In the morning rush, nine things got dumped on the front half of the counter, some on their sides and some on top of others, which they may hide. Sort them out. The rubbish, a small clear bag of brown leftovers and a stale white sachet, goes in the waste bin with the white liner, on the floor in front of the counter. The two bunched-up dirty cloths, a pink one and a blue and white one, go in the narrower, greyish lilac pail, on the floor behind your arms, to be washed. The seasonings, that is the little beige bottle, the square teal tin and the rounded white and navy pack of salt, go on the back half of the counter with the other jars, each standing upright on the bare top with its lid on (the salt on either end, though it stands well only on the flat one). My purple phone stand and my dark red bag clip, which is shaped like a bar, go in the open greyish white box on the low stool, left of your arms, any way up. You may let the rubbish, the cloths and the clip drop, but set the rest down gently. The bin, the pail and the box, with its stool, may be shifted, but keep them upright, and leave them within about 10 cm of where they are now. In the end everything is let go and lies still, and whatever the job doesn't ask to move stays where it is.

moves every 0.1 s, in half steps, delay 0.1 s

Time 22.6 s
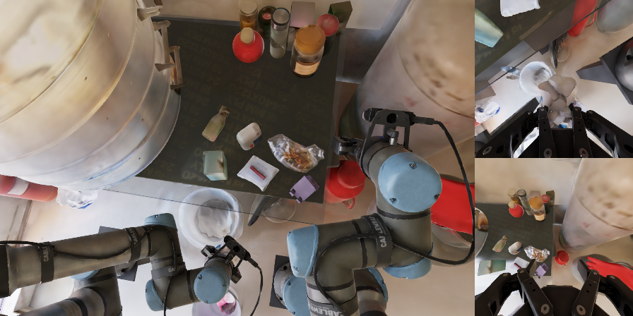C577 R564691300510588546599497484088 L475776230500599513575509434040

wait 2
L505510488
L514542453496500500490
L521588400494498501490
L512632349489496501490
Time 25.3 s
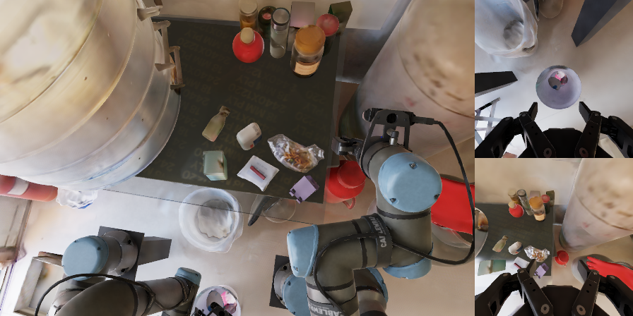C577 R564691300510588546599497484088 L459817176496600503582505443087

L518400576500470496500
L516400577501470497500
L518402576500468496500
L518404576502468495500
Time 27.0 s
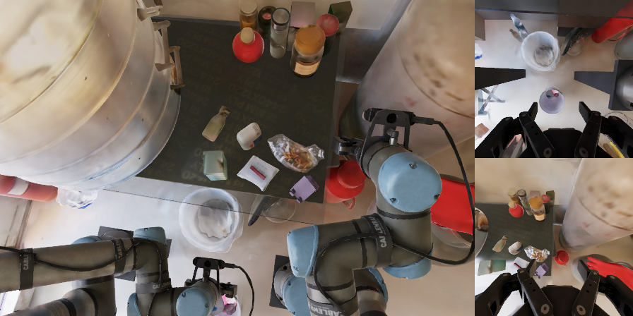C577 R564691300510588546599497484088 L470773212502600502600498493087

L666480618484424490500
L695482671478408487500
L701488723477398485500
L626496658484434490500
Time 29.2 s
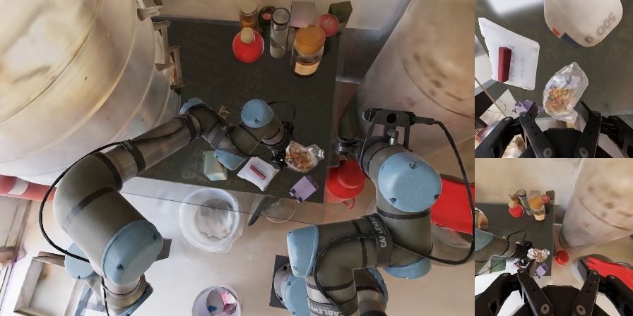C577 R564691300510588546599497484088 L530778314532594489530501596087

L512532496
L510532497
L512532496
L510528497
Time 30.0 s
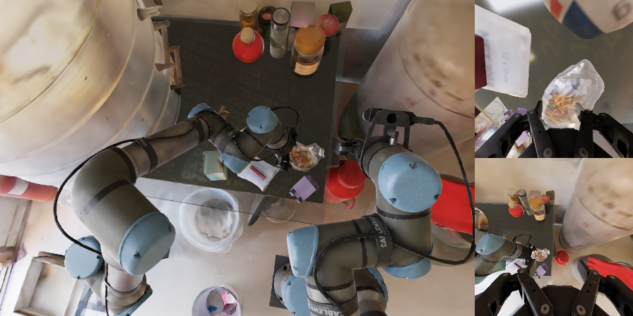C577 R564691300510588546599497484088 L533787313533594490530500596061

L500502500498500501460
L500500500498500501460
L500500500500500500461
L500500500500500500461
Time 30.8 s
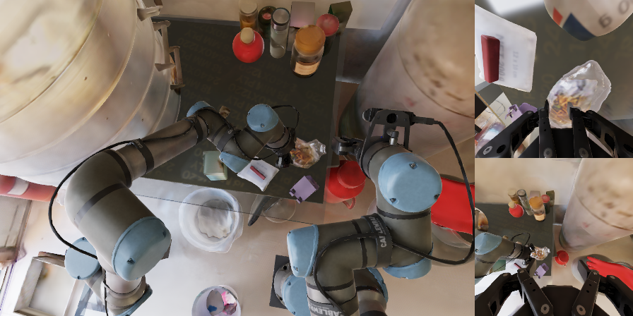C577 R564691300510588546599497484088 L532779313531595490529501596039

L471412487506490513490
L469412487506490513490
L479444493504494509490
L492474497
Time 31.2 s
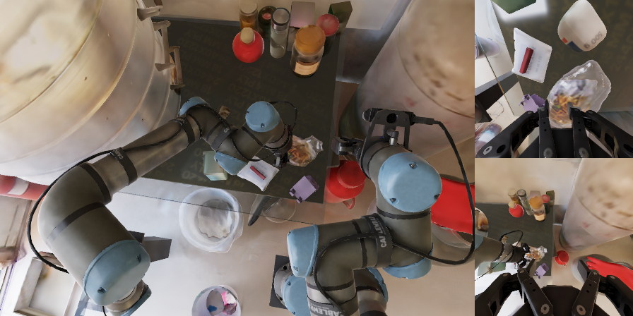C577 R564691300510588546599497484088 L527766311524597494524500597039

hold
hold
hold
L493496477499500503490
L467488420504500512490
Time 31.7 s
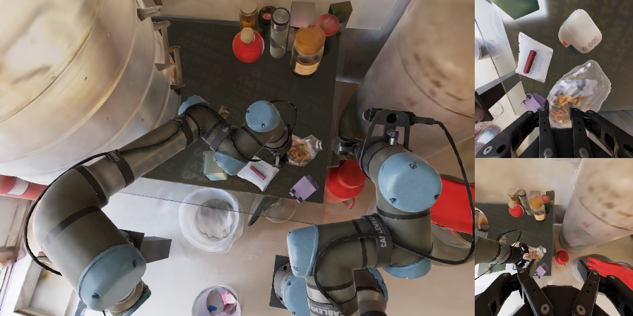C577 R564691300510588546599497484088 L526764310523597494524500597039

L425480345508502525490
L379476290516504532490
L340478274521504537490
L316486288526506534490
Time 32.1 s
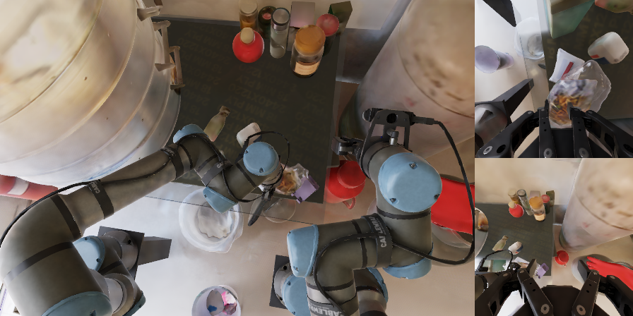C577 R564691300510588546599497484088 L511762282508600500526498597039

L313492327529506530490
L339498375527506522490
L392500427518504513490
L451502469507502505490
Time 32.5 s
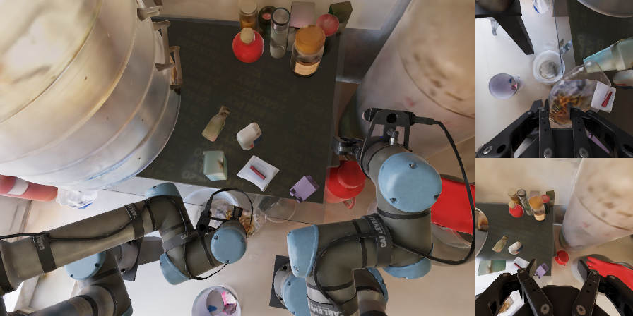C577 R564691300510588546599497484088 L477760251489598518531486594039

L487500493
L498500501
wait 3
L465542502504502513490
L381624508517508543490
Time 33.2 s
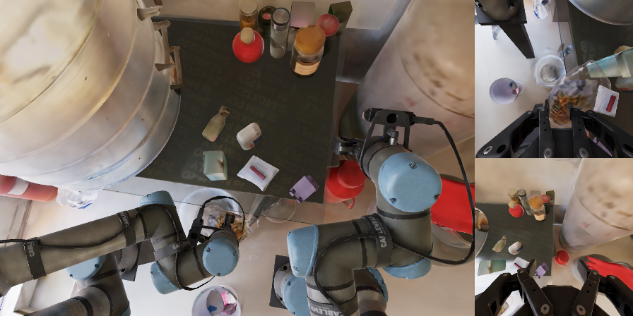C577 R564691300510588546599497484088 L475761250488597519531485594039

L301680513529516571490
L308648514526516565490
L396568507513510536490
L472514503504502509490
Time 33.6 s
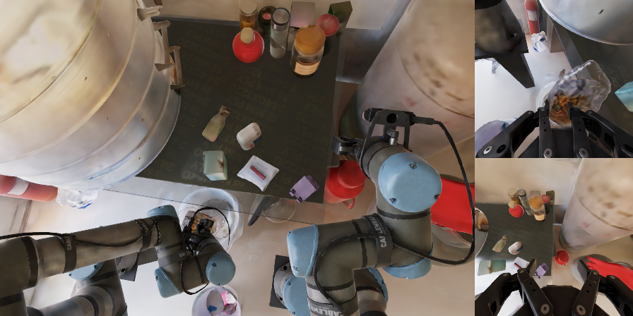C577 R564691300510588546599497484088 L444787252456583535544486589039

hold
hold
hold
hold
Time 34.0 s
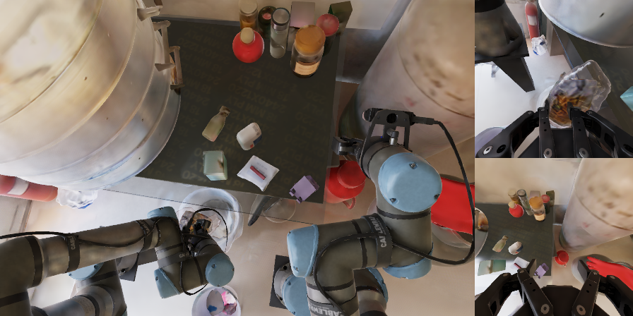C577 R564691300510588546599497484088 L444787252456583535544486588039

L500498500500502500540
L500496500500500500540
L500496500500500500540
L500498500500500500540
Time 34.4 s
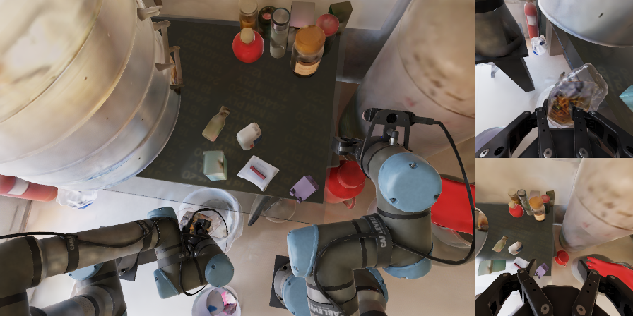C577 R564691300510588546599497484088 L444787252457583536545486588053

L503500501500500500528
L503500501500500500514
L521462510496502496500
L538424519489506492500
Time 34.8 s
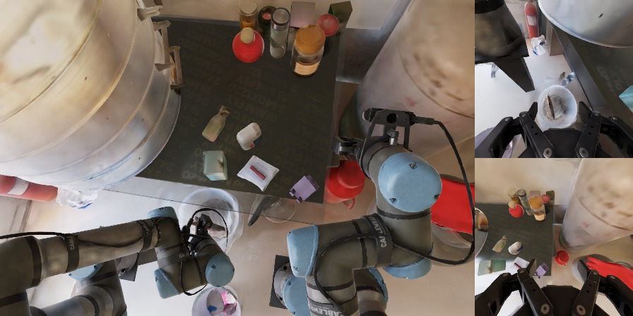C577 R564691300510588546599497484088 L445786252457583535545486588087

L555400542484510486500
L554410558483512484500
L555416573481514480460
L556418575481514480460
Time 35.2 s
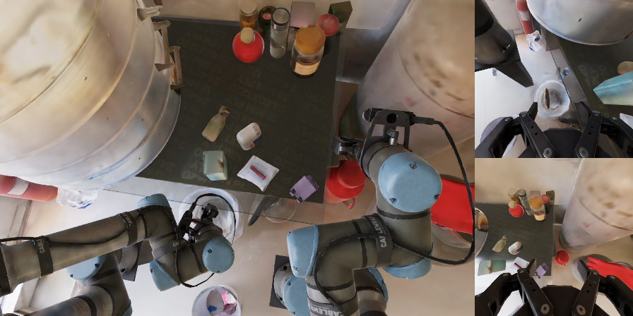C577 R564691300510588546599497484088 L454770260466589530549490586087

L533448548487508488460
L514478520496502496466
L499502498500500500482
L500500500500500500488
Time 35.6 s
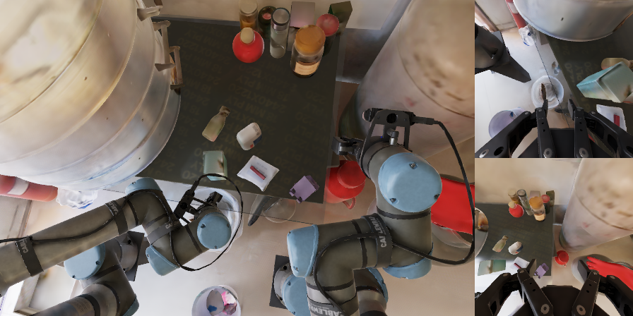C577 R564691300510588546599497484088 L459762268474593525553492585036

hold
hold
hold
hold
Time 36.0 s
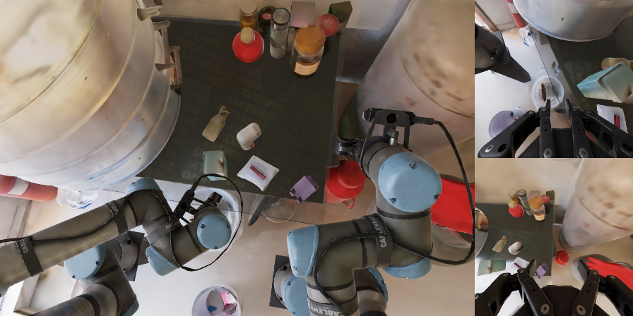C577 R564691300510588546599497484088 L459762268474593525553492585035

L521504510495502498500
L572512538485508492500
L639528576471516483500
L683544614464524473500
L689558636464526469500
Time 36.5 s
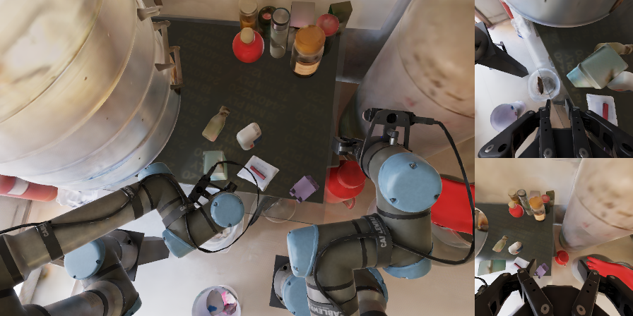C577 R564691300510588546599497484088 L476765277482597515558498582035

L661560634471524470500
L605546597482516478500
L546524546493508490500
L510506511
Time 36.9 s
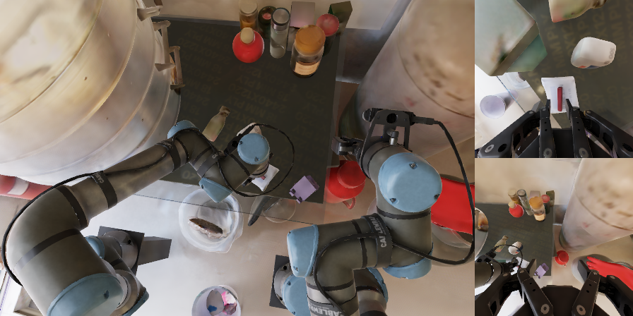C577 R564691300510588546599497484088 L502774298500600500568500573035

hold
hold
hold
L499514498505500493495
L499526498513500487495
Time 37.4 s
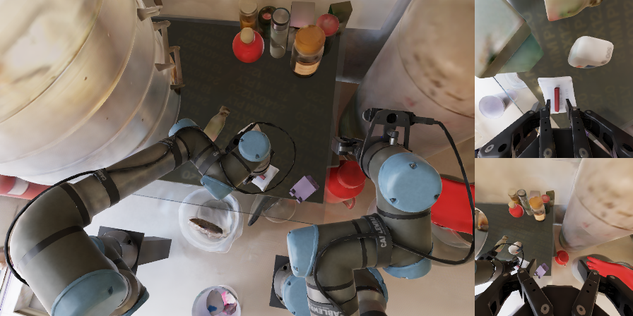C577 R564691300510588546599497484088 L502774299500600501568499573035

L496534497520498481495
L496520497513498487500
L499514498505498493500
L502510499
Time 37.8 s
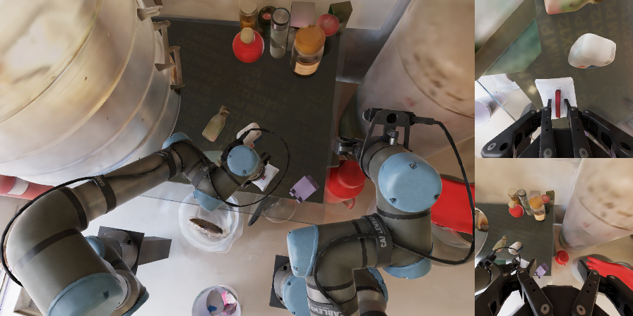C577 R564691300510588546599497484088 L502779299509599510567487573030

L500510500
L497506499
L497502499500500500470
L499502498500500500470
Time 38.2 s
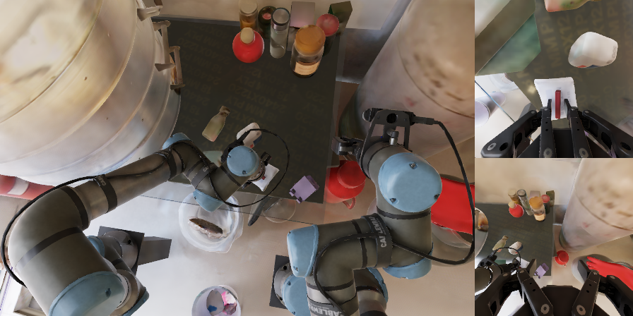C577 R564691300510588546599497484088 L502780299510599510567486573029

L499500498500500500471
L499500498500500500488
L499500498500500500489
L500500500500500500489
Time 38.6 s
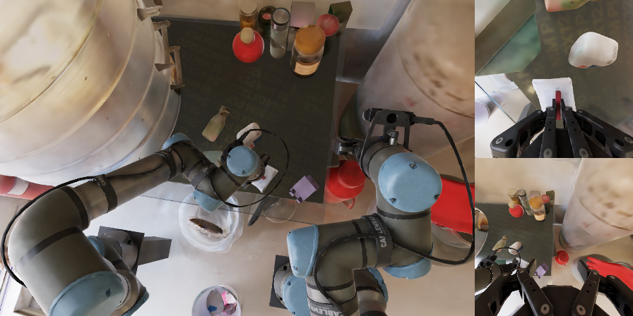C577 R564691300510588546599497484088 L502780299510599510567486573011

L500500500500500500489
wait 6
L499472498
L501444497501502502490
L500426487501502506490
L496432475500502509490
L496458479499502507490
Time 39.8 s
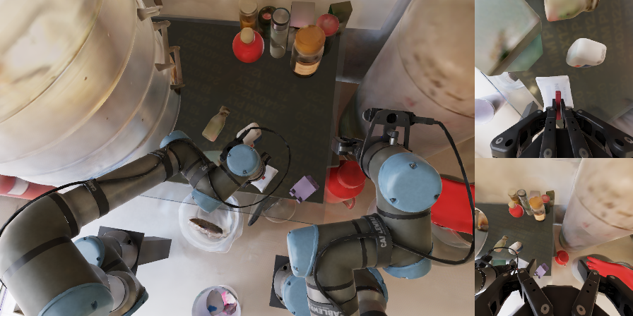C577 R564691300510588546599497484088 L502770296507599510568489573011

L499482494
hold
hold
hold
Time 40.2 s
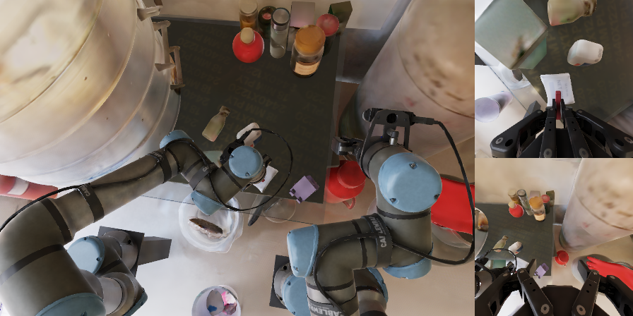C577 R564691300510588546599497484088 L501767295505599509569490572011

L502498486500502500490
L504494440501512502490
L501488372499526503490
L488484307498542505490
L465482260496552506490
L435484231497562508490
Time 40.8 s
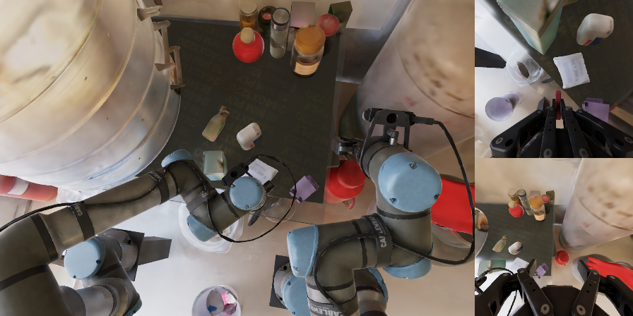C577 R564691300510588546599497484088 L501765270505600508581492558011

L398490220497568508490
L361496227500574509490
L328504251500576509490
L305512285500576509490
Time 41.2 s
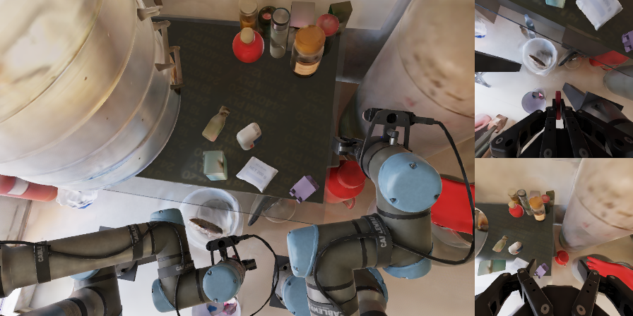C577 R564691300510588546599497484088 L477764214502600505599498512011

L293520324500572509490
L296524365502568508490
L312526406502560508490
L340526439504550507490
